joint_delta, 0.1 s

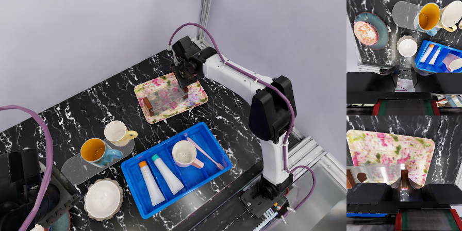R joints 3 125 106 -42 4 6, 510 -288 88, 48 -4 -87, -8 -100 1, 20. L joints -21 96 107 -85 -10 -29, 300 210 255, 34 7 -94, 18 -98 -1, 36. Camera 153 2 757, 35 -24 -91, -56 -83 0

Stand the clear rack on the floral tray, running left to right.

R499505506498502501480
